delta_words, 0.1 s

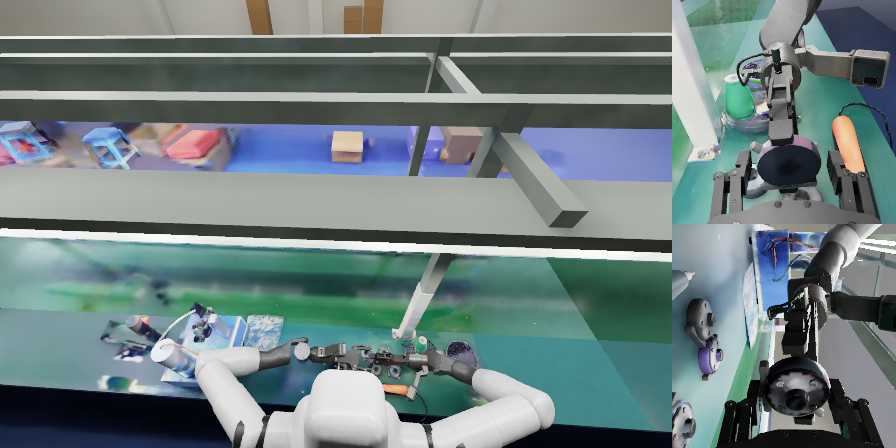R 126 1087 305, -100 0 6, 0 -100 0, 53. L 112 1082 302, 99 14 -4, -6 12 -99, 62. Camera 1203, -1 72 69, 100 1 0

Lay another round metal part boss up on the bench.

R right 0 tipaway 0 close 41 L left 1 down 1 away 1 tipaway 0 open 1
